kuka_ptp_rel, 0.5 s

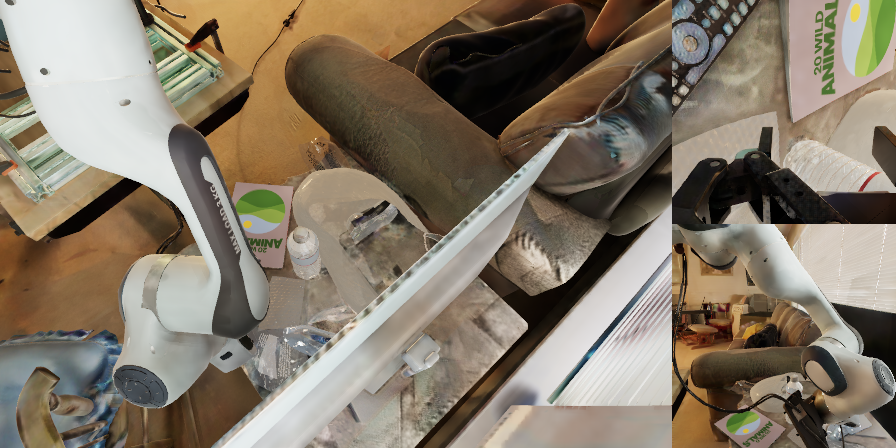R joints 4 59 -25 -94 52 105 -80, 511 -55 97, -31 58 -75, -40 64 66, 70. Camera 797 -120 814, -30 34 -89, 75 67 0

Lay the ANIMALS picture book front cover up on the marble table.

PTP_REL {A1 0.24, A2 -1.91, A3 0.04, A4 -1.25, A5 -1.18, A6 0.81, A7 0.64}
GRIP(88.6)
